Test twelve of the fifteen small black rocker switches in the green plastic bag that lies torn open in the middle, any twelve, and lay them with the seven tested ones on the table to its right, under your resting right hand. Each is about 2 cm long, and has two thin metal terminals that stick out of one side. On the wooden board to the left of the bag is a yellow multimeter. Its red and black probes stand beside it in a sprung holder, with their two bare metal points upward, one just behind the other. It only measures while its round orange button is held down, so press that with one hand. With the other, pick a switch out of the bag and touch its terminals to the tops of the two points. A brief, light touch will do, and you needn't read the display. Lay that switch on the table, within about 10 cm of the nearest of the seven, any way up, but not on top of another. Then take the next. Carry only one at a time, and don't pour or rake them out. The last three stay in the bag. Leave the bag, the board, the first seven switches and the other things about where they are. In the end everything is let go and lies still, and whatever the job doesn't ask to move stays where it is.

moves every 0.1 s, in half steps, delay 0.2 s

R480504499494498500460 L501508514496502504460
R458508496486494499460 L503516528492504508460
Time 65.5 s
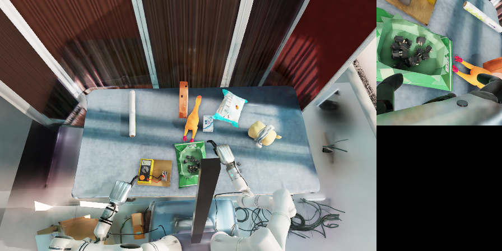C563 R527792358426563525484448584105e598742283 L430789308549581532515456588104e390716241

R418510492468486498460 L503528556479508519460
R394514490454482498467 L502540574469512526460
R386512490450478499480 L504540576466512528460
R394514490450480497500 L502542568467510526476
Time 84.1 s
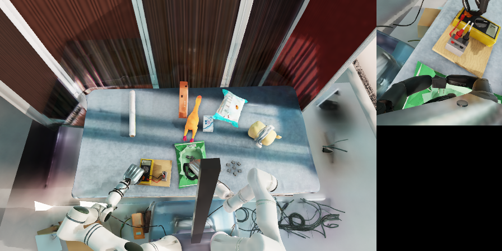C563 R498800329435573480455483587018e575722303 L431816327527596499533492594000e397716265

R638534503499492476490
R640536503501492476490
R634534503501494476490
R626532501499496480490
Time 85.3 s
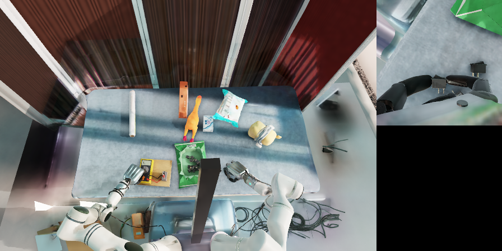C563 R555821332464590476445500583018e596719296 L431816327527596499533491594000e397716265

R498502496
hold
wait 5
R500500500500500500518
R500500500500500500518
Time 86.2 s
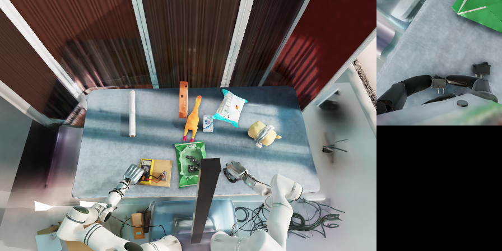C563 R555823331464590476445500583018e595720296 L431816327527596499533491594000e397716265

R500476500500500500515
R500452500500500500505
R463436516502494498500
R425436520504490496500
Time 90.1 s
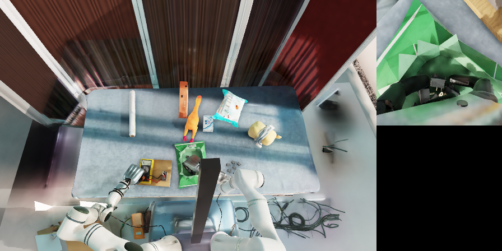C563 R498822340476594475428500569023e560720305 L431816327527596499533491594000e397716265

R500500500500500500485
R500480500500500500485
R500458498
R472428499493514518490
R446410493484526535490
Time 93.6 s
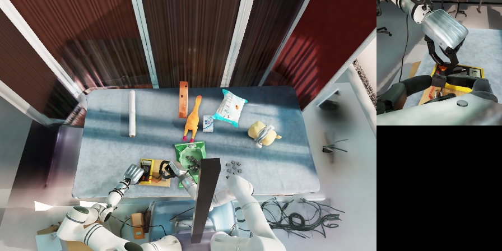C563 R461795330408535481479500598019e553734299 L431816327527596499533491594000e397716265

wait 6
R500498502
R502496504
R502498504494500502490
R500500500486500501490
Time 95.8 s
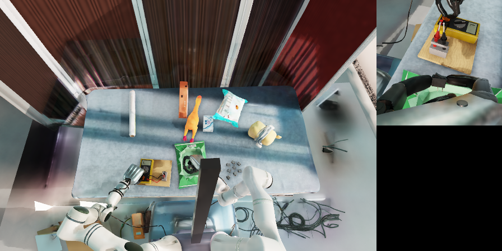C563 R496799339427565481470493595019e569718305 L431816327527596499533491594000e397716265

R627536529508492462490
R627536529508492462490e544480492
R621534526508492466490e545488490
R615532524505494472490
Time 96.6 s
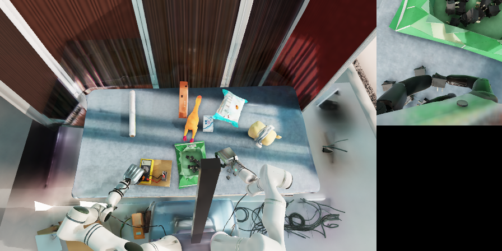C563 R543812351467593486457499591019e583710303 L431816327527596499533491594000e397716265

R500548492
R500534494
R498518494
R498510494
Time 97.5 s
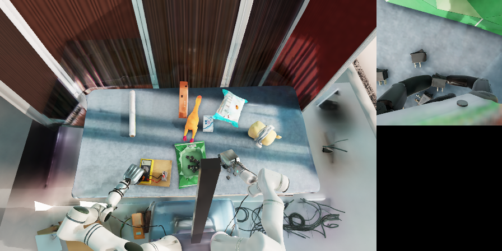C563 R547822351471595486457500590019e583718302 L431816327527596499533491594000e397716265

hold
hold
hold
hold
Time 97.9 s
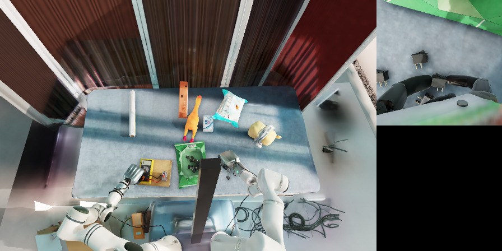C563 R547823351471595485456501590019e583718302 L431816327527596499533491594000e397716265

R500500500500500500518
R500498502500500500518
R500480502500500500515
R500462500
R476440499504486494500
R452428493507474486500
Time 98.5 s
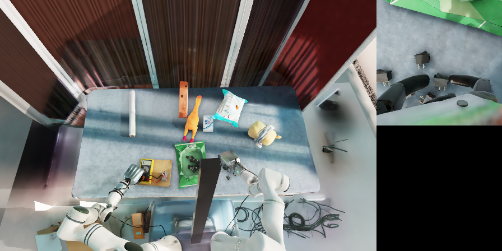C563 R547821350471595485456501590027e583716302 L431816327527596499533491594000e397716265

R415450483509458478500
R393480474509452474500
R380498466507448474500
R382500464505448472500
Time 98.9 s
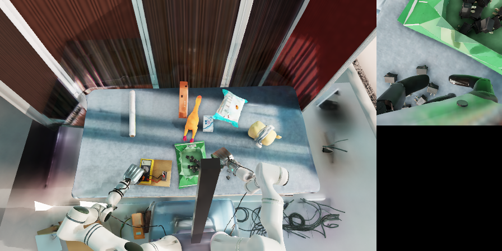C563 R536810348486598485438503578027e575704305 L431816327527596499533491594000e397716265

R395498470505454476500
R405498475505462480500
R431512480505472484500
R447524483505478490500
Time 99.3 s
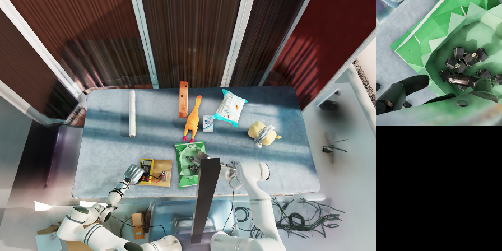C563 R514810342508599489417513554028e558699306 L431816327527596499533491594000e397716265

R474528491500490494500e484524499
R486524493
R496514498
R500506498
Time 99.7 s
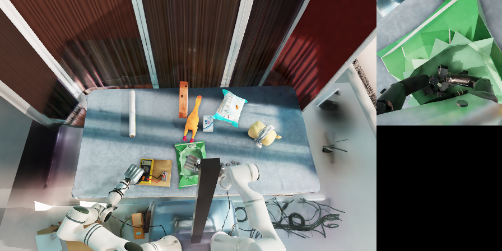C563 R505814339516598493412518543028e550701305 L431816327527596499533491594000e397716265

hold
hold
hold
R498518500500500500492 L500500500
R500536500500500500492
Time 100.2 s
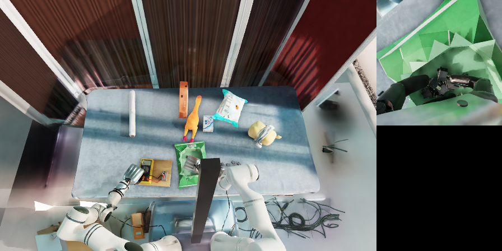C563 R505815339516598492412518543028e550703305 L431816327527596499533491594000e397716265

R500538496
R502530498
R502516498
R502508496
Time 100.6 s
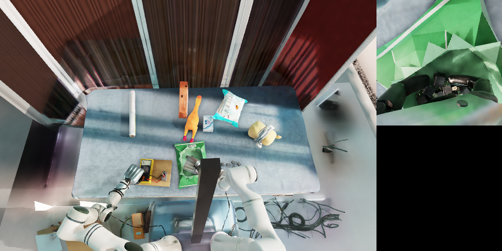C563 R504820339516598492412518544025e550708305 L431816327527596499533491594000e397716265

hold
hold
R502502500500500500477
R502502500500500500477
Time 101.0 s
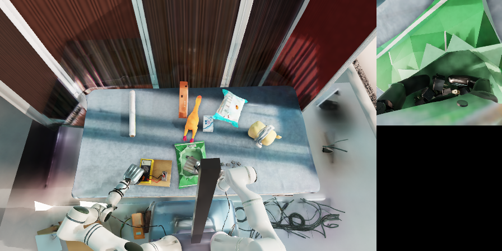C563 R505822339516598492412518544025e550709305 L431816327527596499533491594000e397716265

R502500500500500500488
R500500498500500500488
R500478498500500500488
R498454500
R462424498504484506490
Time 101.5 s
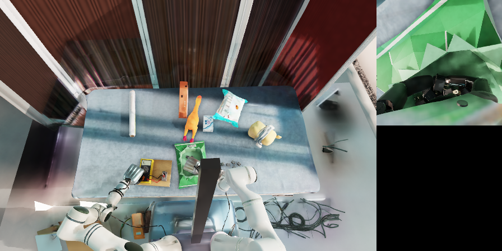C563 R505821339516598492412518544015e550708305 L431816327527596499533491594000e397716265

R429410486503470510490
R399416475503456512490
R385428472503452512490
R389440472505452512490
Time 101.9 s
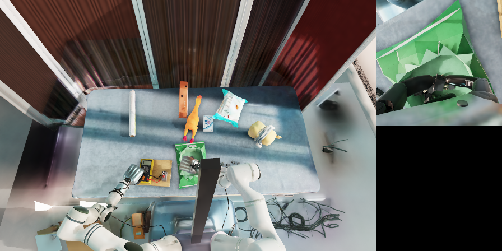C563 R496808336512599493406514531015e550699304 L431816327527596499533491594000e397716265

R399444475507456510490
R419460476506466508490
R431468480506474506490
R455484486504484502490
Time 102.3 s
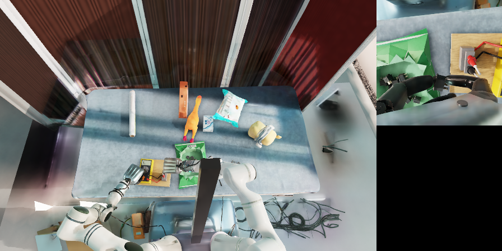C563 R474796331505600497400505503015e545696303 L431816327527596499533491594000e397716265

R467492488502488502490
R484500493
R494500498
hold
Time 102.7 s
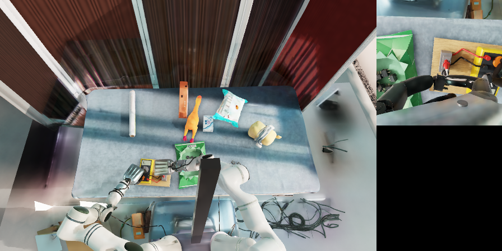C563 R466792328502600499400502492015e540697301 L431816327527596499533491594000e397716265

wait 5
R502504502504494496490
R502506502506488494490
R500508502506484492490
R500510502506482492490
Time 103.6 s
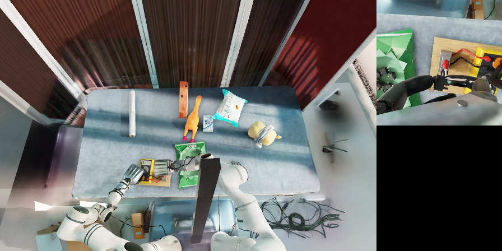C563 R465793328504600501401504489015e539697301 L431816327527596499533491594000e397716265

R502512500506488496490
R502516498
R502516498
R500514500
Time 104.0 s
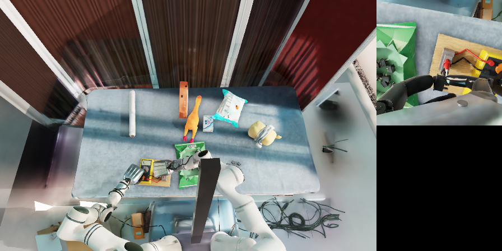C563 R465795329507600506402508480015e536700300 L431816327527596499533491594000e397716265

R500510502
R500506502
hold
hold
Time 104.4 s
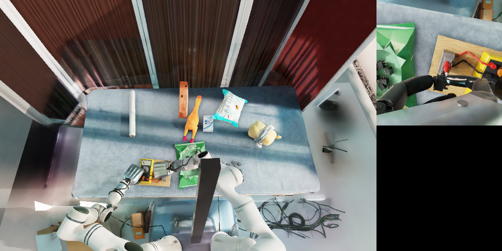C563 R465797328507600506402508480015e536702300 L431816327527596499533491594000e397716265

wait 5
R502500500492502500490
R504500500486502499490
R504502500508498498490
R502504498528496497490
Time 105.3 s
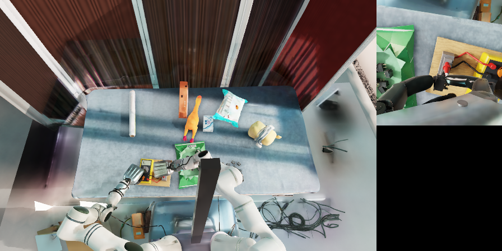C563 R465797329507600501402507482015e536702300 L431816327527596499533491594000e397716265

R504480494516504501490
R512458501502508502490
R556478505500516504490
R592504501500522504490
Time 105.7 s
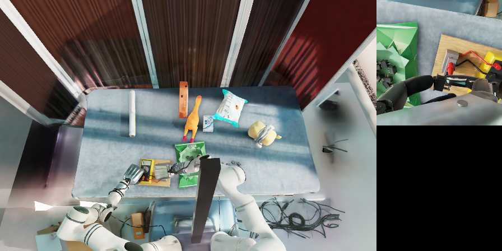C563 R468796328508599511402510482015e539698301 L431816327527596499533491594000e397716265

R622528498492532504490
R618524502496534506490
R622528500496538506490
R620528498494540508490e602526505
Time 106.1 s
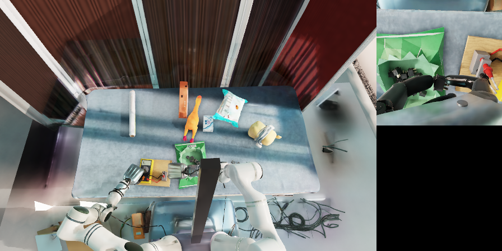C563 R487798328508599511400508496015e554694304 L431816327527596499533491594000e397716265

R624530501494540508490e600532499
R624530501496540508490
R624530503498538506490
R624530501496536504490
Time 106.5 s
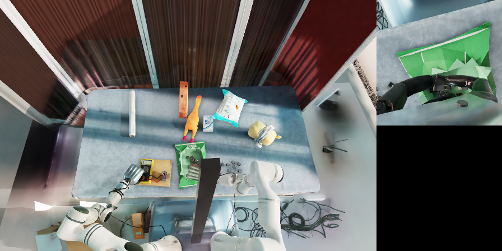C563 R511804327505600507403504522015e573700305 L431816327527596499533491594000e397716265

R614528500498530504490
R606526500500526504490
R586530501500520504490
R570536502500516502490
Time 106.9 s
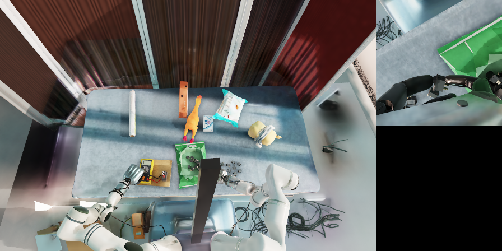C563 R535811327503600503410501544015e588707301 L431816327527596499533491594000e397716265

R536544498500510500490
R514548497
R500536498
R498524500
